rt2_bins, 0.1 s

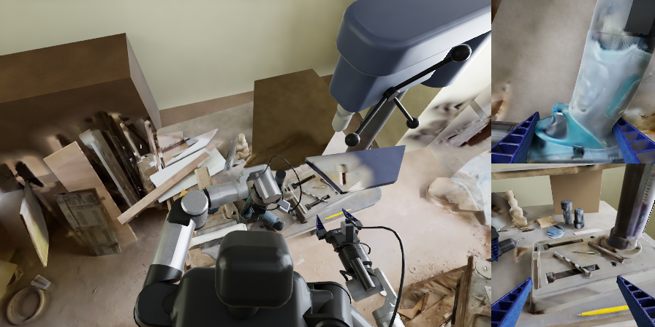R 346 -322 126, 94 26 -25, 26 -97 -2, 103. L 397 -54 26, 0 0 -100, -93 36 0, 87. Camera -28 -19 1212, 48 2 -88, 3 -100 -1

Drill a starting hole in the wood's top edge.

0 128 128 128 128 128 128 0 123 124 135 122 132 138 78
